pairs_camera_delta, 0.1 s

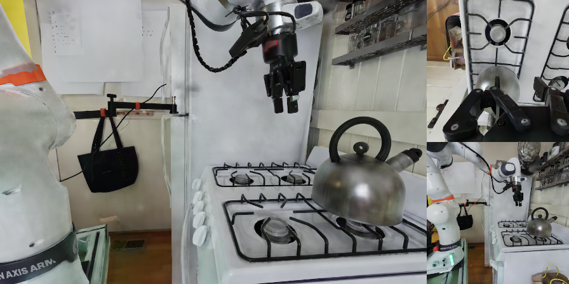R 174 -78 455, 17 97 18, -17 -15 97, 58. Camera 290, 3 -99 -17

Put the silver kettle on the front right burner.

position x=+46 y=-12 z=-5 rotation rx=-0.6 ry=+3.2 rz=+0.4 grip=+1
